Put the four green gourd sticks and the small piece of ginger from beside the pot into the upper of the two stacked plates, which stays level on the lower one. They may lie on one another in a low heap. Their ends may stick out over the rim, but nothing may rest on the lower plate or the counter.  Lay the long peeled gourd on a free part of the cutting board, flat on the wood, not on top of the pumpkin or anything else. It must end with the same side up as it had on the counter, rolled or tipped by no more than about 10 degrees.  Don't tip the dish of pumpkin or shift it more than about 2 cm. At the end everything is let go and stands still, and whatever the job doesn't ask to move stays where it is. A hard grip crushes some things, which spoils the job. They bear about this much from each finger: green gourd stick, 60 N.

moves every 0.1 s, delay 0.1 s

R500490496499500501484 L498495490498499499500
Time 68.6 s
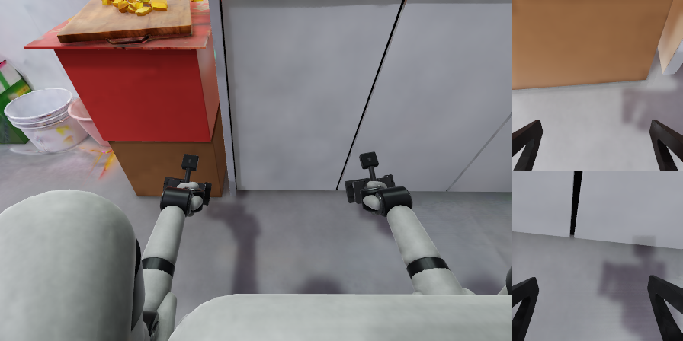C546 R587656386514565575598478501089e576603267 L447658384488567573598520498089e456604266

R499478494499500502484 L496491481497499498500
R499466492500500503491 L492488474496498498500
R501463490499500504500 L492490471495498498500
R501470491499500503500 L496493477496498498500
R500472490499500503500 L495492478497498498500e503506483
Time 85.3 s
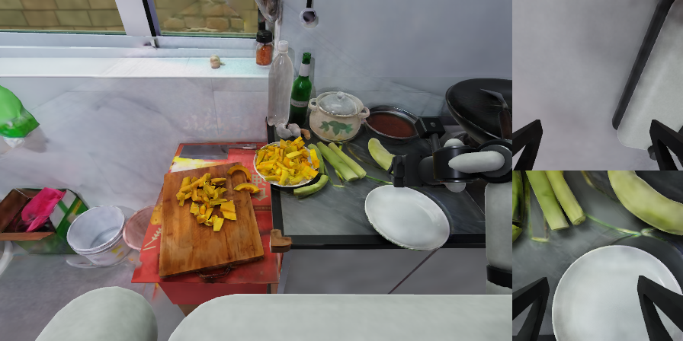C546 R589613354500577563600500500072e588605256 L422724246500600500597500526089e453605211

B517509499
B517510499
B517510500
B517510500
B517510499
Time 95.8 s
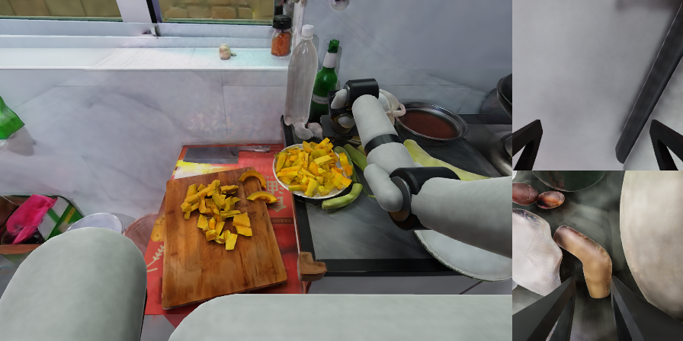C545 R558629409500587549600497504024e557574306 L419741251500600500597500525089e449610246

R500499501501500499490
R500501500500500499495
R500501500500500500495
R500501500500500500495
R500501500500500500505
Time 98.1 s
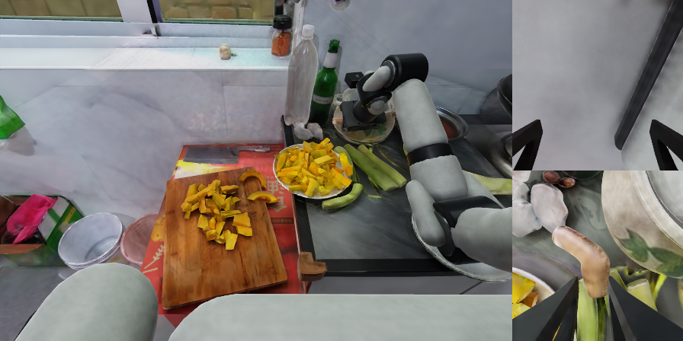C545 R565609392493586550599498516023e577582296 L419730251500600500597500525089e434601227

R517505476499496498500
R513503470499493499500
R521503464499493498500
R517505476499496499500
R517504477499496499500
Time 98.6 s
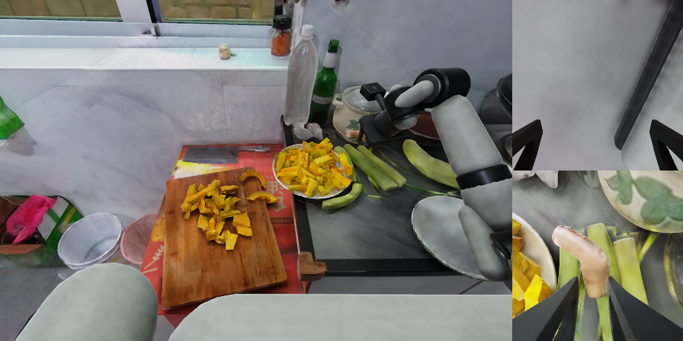C545 R572611379490587548596497526023e592583284 L419730251500600500597500524089e434601227

R517501472500494500500
R519500465500492500500
R515504476499495500500
R513505476499494500500
R513501472500492501500
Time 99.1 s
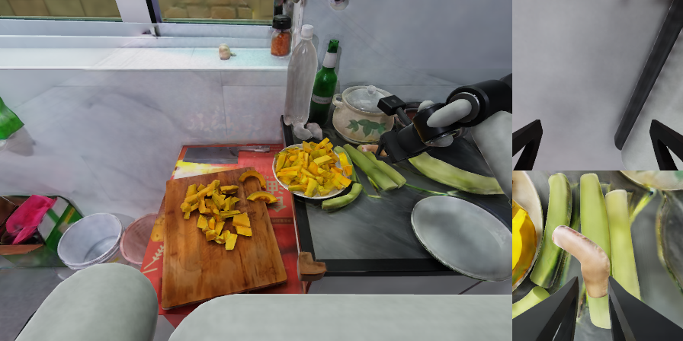C545 R577610367484586548593497536023e605580272 L419730251500600500597500525089e434601227

R519502464499491499500
R513505476498494499500e526475474
R511506474498493499500e525470473
R515502470500492499500
R519505462498490498500
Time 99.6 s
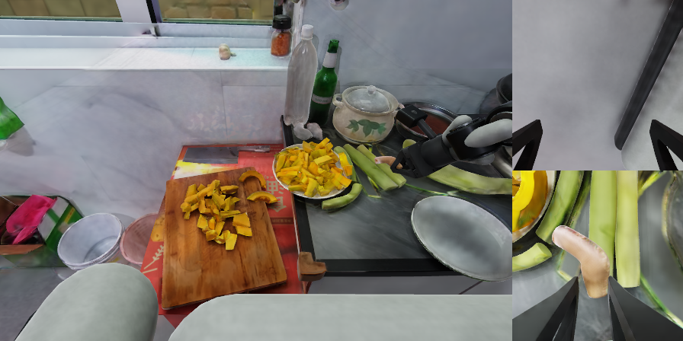C545 R586608355479585548588495547023e616571257 L419730251500600500597500525089e434601227

R506512471496493500500
R506514470496493500500
R509505468498491501500e499502463
R514506463498490499500e495505456
R505515471496493500500
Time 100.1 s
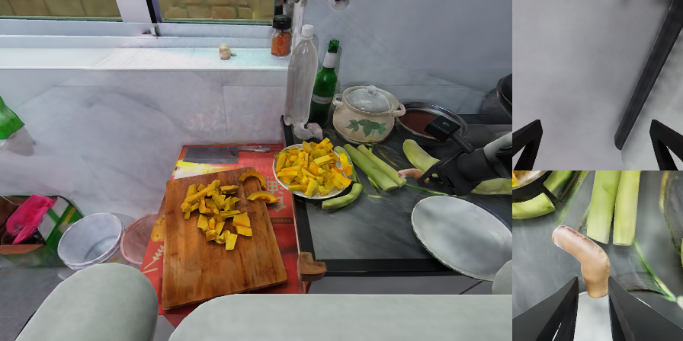C545 R592608341474586544580494559023e618569240 L419730251500600500597500525089e434601227

R505513471496493501500
R509504469499491501500
R514503465499491500500
R507510472497494501500
R507508478498495501500
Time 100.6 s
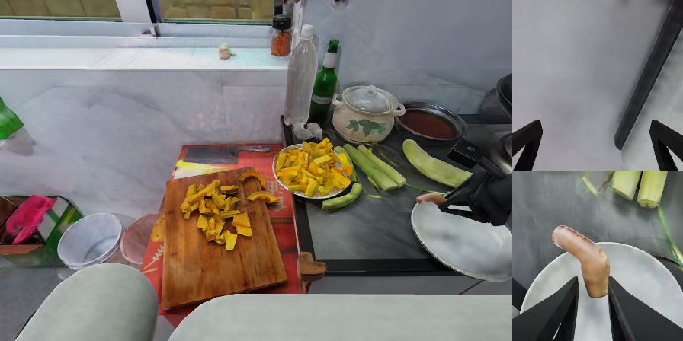C545 R596611327468587538573497569023e614573224 L419730251500600500597500524089e434601227

R508504481500495501500e486515479
R509505481500496500500e484518480
R505505484499497501500
R502502488499496501500
R502502490
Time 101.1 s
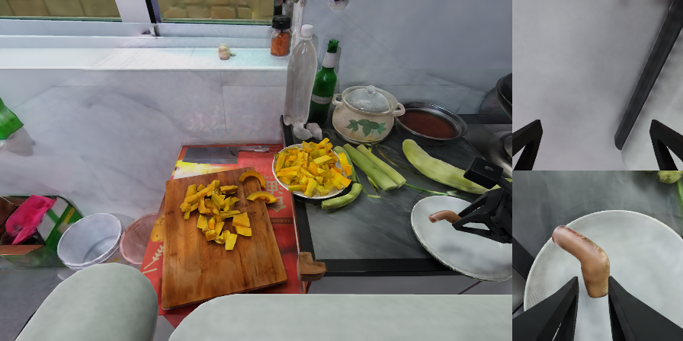C545 R599613320465587535566497575023e608578216 L419730251500600500597500525089e434601227

R503504495e491512496
R501506498e492513498
R497506499
R498505500
R499506499
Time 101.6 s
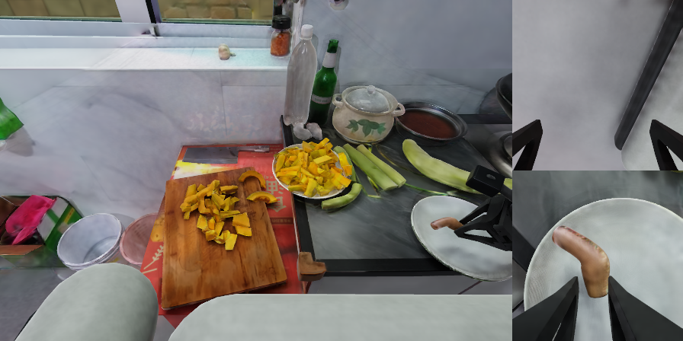C545 R600615318464587535567497575023e605581214 L419730251500600500597500525089e434601227

R499505499e495508499
R501502500e496507500
hold
R498498500
R498499499
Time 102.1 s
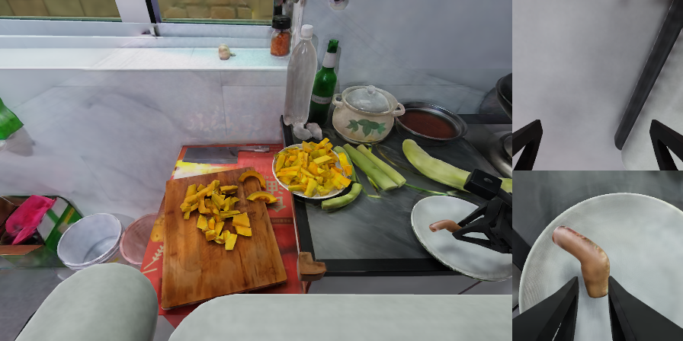C545 R601617318465587535567497574023e605582214 L419730251500600500597500525089e434601227

R498499499
hold
hold
hold
hold
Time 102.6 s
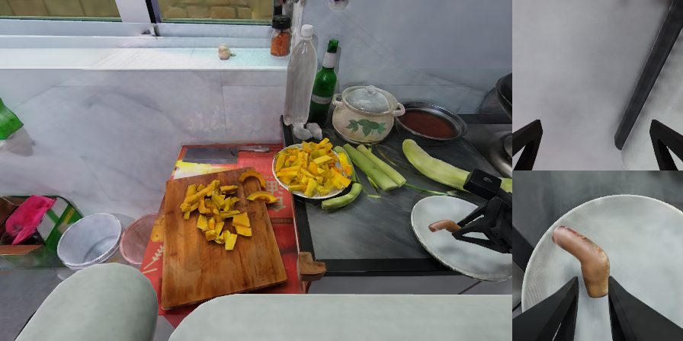C545 R600617318464587535566497575023e604582214 L419730251500600500597500525089e434601227

hold
R499505500501499500500
R498509500
R499512499
R499514498
R501510499e495508499
R502506500e495508500
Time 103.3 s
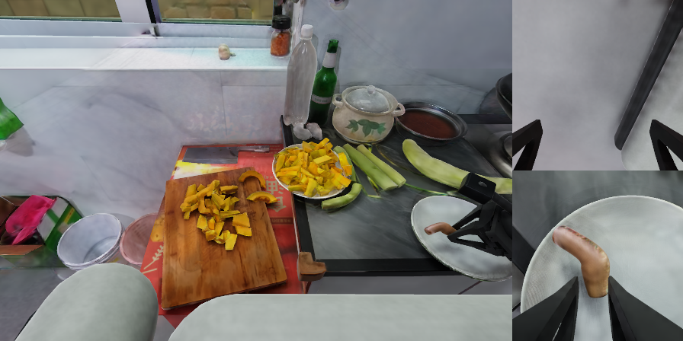C545 R599620318464587535566497575023e604583213 L419730251500600500597500525089e434601227

R500502501500500500514
R500501501500499499510
R499503499500499500506
R500503499
R500503499
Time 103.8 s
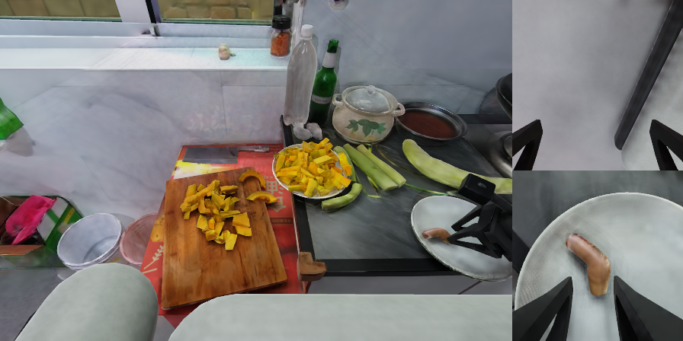C545 R599620318464586535565496576033e603584213 L419730251500600500597500525089e434601227

R500503499
R500493500
R501484500
R505478508500500499539
R508477515501500499539
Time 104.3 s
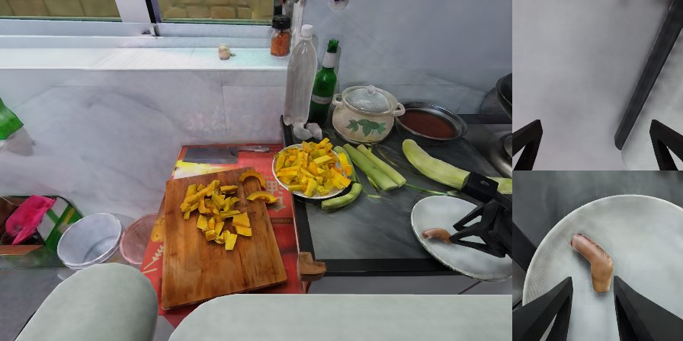C545 R599616318464587534565497576046e605583216 L419730251500600500597500525089e434601227

R513483525500500499525
R520488531500501499506
R518491532
R518490532500500498500
R519491534
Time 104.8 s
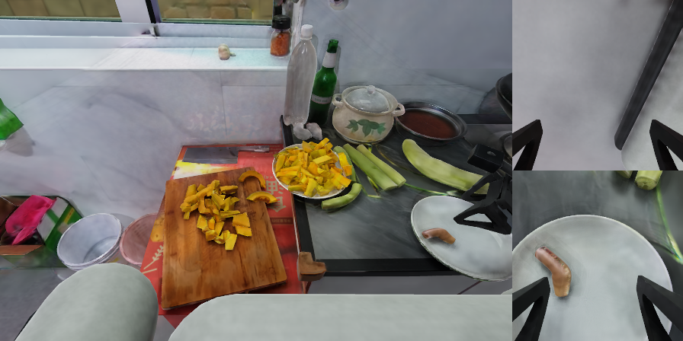C545 R606611331464587532564498576070e612578228 L419730251500600500597500525089e434601227

R520490536500500498500
R513492524
R513491524
R516493529501500498500
R522491535
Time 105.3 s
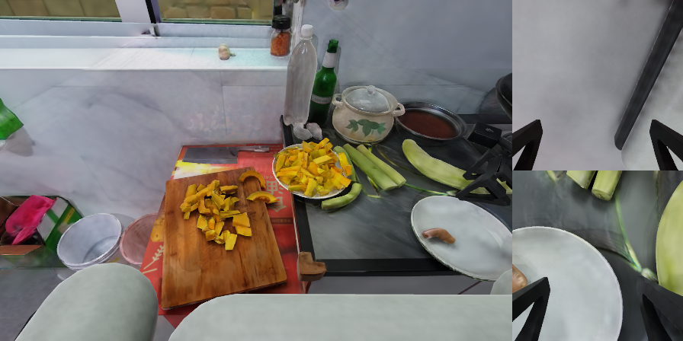C545 R613610343464588530564500577070e618569240 L419730251500600500597500525089e434601227

R514487525502500497500
R513488523500499497500
R514493524499499497500
R518491525499501496500
R514484524501500496500
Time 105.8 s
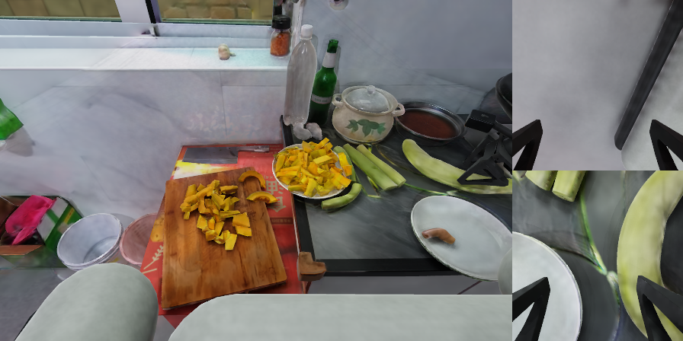C545 R619608354466590527563501578070e622557252 L419730251500600500597500525089e434601227

R512486520501500496500
R510488514502500497500
R508485514501500496500
R508490513499500495500
R502494511498499497500
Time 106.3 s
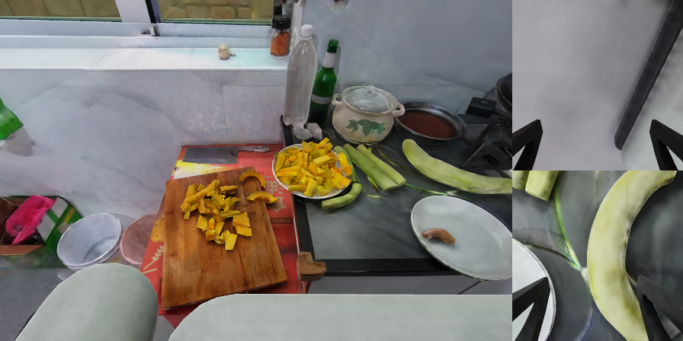C545 R624606359473593523562499579070e622546260 L419730251500600500597500525089e434601227

R503493511498499497500
R505494510498500497500
R503495508
R502496506498500498500
R504499504496500497500
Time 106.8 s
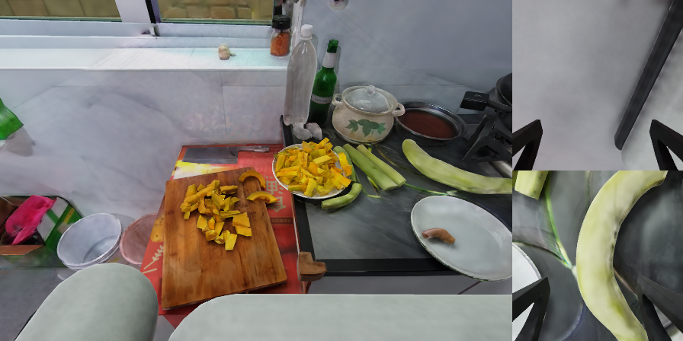C545 R625604363477596519560499580070e620548265 L419730251500600500597500525089e434601227

R501498504
R501497504
R502499501
hold
hold
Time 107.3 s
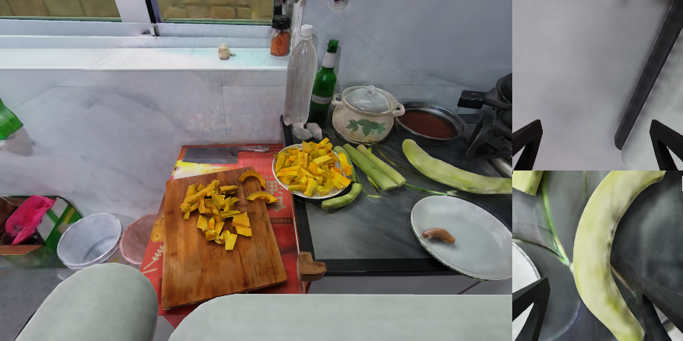C545 R626604364478596517560499580070e619549267 L419730251500600500597500525089e434601227

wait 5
R500509500
R500518500
R499527499499500499500
R499532499
R498531500
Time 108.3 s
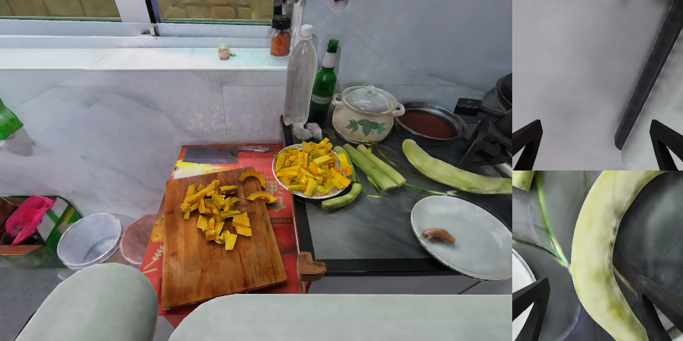C545 R626611363478596516561501579070e618552268 L419730251500600500597500525089e434601227

R499528500
R499520500
R499515500e499503502
R500513501e499502502
R500509500
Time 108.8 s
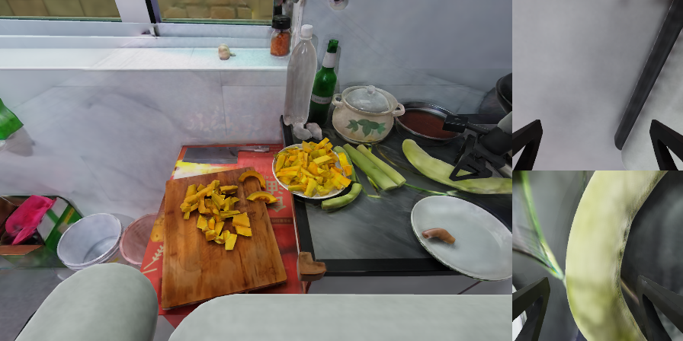C545 R625621362478597514561502579070e617557268 L419730251500600500597500525089e434601227

R501506502
R500508502
R500510502
R500508501
R500509500
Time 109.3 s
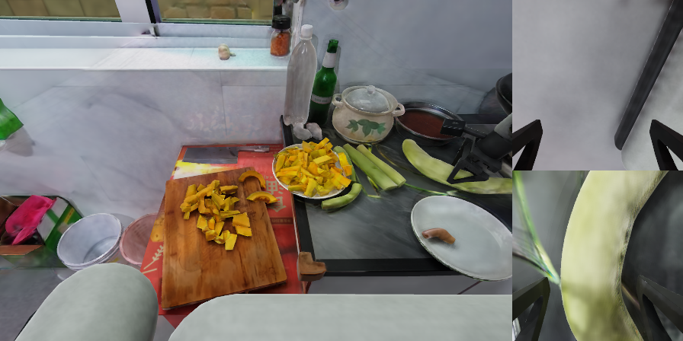C545 R625622363478596515561501579070e617558269 L419730251500600500597500525089e434601227

R500510500
R500511500
R499509500500500499460
R500506500500500499460
R500504501500499499460
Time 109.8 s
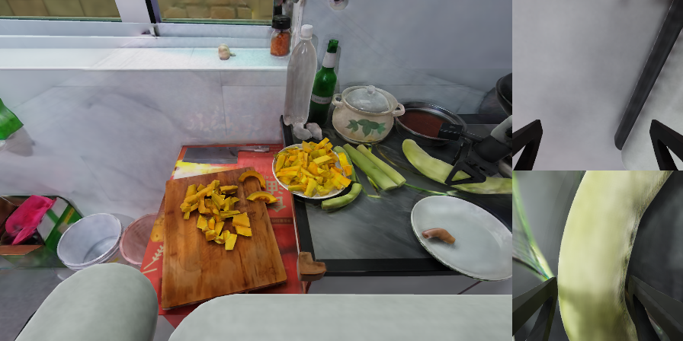C545 R625625363479596516561501579051e617559269 L419730251500600500597500525089e434601227

R499504500500499500460
R500504500500500500460
R500503500500500499460
R500503499
R499503499
R499502499
R500503499
R500503499
R500503499
R500503499
R500503499
R500502499
R500503499
R500503499
R500502499
R500502499
R496499494
R492495489
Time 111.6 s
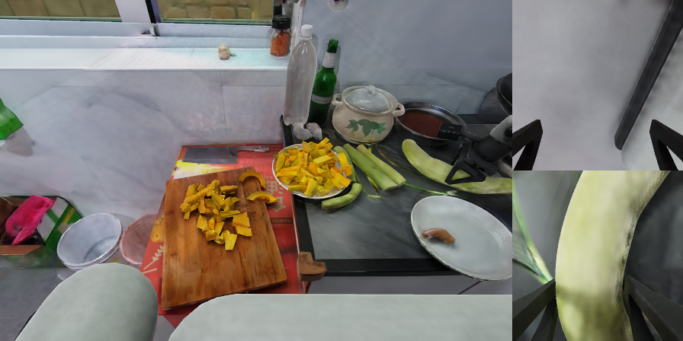C545 R625625363480597516561499579051e617558269 L419730251500600500597500525089e434601227

R493485489
R498475495
R500459500
R500444503
R493447497504498500490
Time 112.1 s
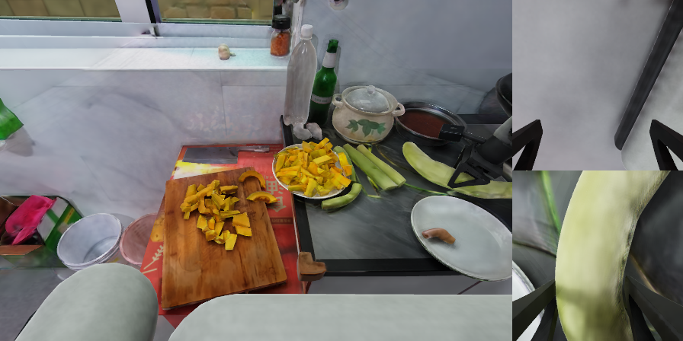C545 R622617358479597512561504579051e620550264 L419730251500600500597500525089e434601227

R486459488504497499490
R481473479502497498490
R490486485
R491487486500497497490
R482484486503496499490
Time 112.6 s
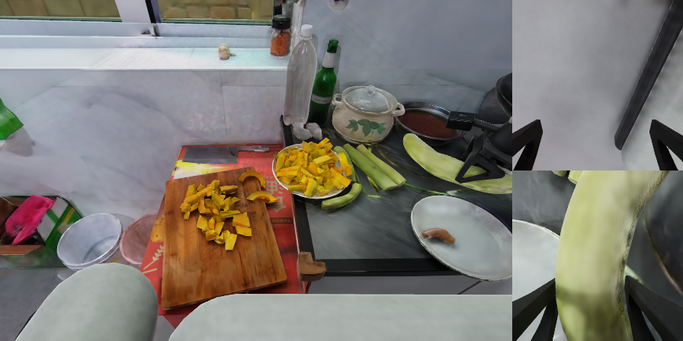C545 R614608350478597513559503581051e621531259 L419730251500600500597500525089e434601227

R477484478502495499490
R486483489503497498490
R485482491504497498490
R478483487504496499490
R473486478502496500490
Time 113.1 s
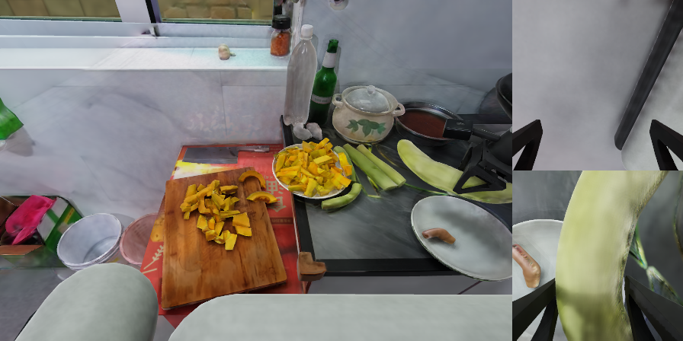C545 R604606337477597511554503584051e617514255 L419730251500600500597500525089e434601227

R482486489502497499490
R483486492503497498490
R477487488503496499490
R471489480502496500490
R479490489502497500490
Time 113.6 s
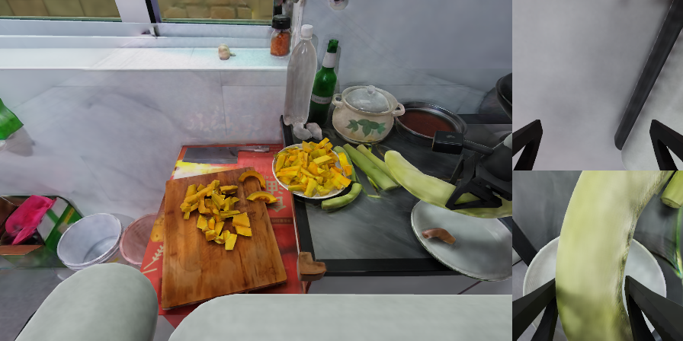C545 R593604327477597510550503587051e613506251 L419730251500600500597500525089e434601227

R480489493503497499490
R474490491503497499490
R468491485502496499490
R476493490501497500490e507513486
R471489501503496501490
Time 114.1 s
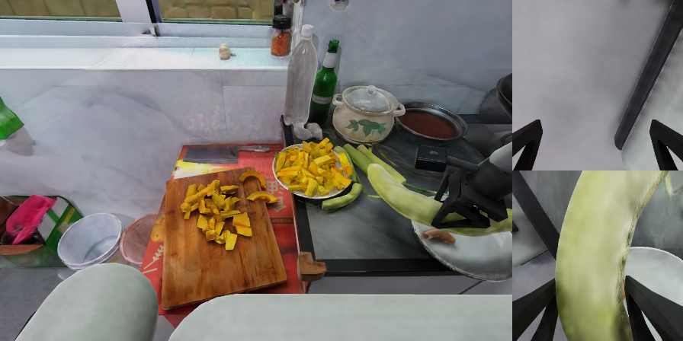C545 R581605317477597507548505588051e612505247 L419730251500600500597500524089e434601227

R467486502505495500490
R460491494503496501490
R472487505505496500490
R475487510506496499490
R469493503503497499490
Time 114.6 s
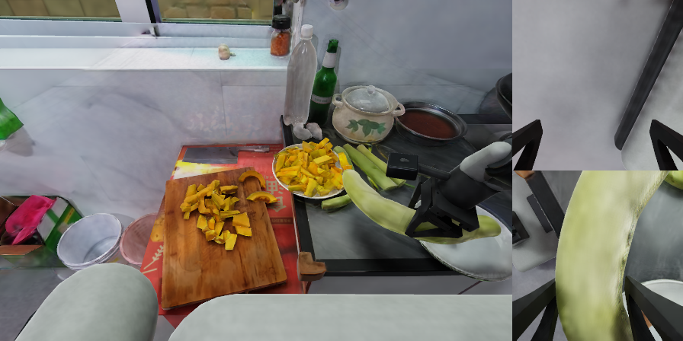C545 R568603315477597510544501590051e615512247 L419730251500600500597500525089e434601227

R459495498502496500490
R470492504503496501490
R472492507503497500490
R468495506502498500490
R458495505502496501490e493511535
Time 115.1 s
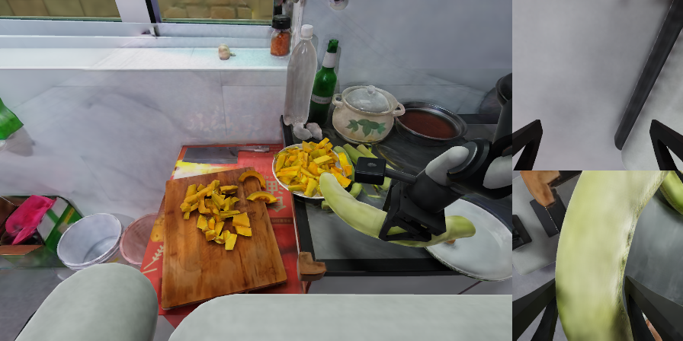C545 R553604313477597508541503591051e615518256 L419730251500600500597500524089e434601227

R470495506503497501490e491501524
R473494507503498500490
R469493511504498499490
R459495506502496501490
R469495505502497502490e486502526
